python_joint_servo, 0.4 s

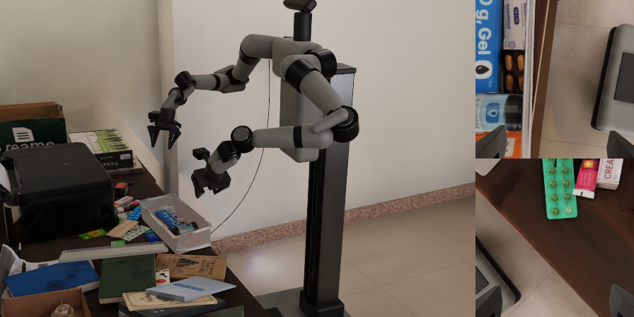R joints -5 55 -11 -134 14 65 -43, 489 -182 185, 31 39 -87, 78 -62 0, 63. L joints 4 68 -12 -132 5 30 -59, 426 173 134, 9 -52 -85, -98 -17 1, 58. Torso joints 697. Base. Camera 869 1713 832, -31 -89 -34, -94 33 0
right.servo_j([-0.092, 0.961, -0.186, -2.338, 0.249, 1.130, -0.749])
right.gripper.move(0.063)
left.servo_j([0.063, 1.187, -0.202, -2.306, 0.094, 0.528, -1.027])
left.gripper.move(0.058)
torso.move(0.697)
base.move(0.000, 0.000, 0.000)

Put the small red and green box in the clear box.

base.move(0.019, 0.000, 0.000)
